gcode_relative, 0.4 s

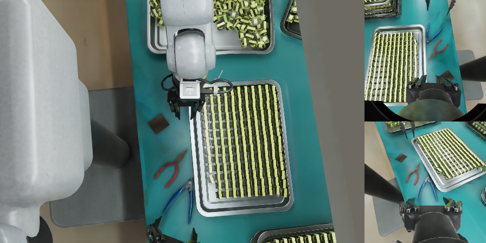R 229 -255 74, 18 44 -88, 90 -44 -3, 89. L 282 20 98, -5 -31 -95, -99 10 2, 30. Camera 255 -144 1098, 2 15 -99, 99 -11 0

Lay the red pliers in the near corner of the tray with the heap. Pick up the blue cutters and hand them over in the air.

T1 G91 G1 X-0.2 Y-0.1 Z-0.1
T2 G91 G1 X-11.6 Y-55.2 Z-28.3 A-4.7 B0.2 C-23.6 S30.2
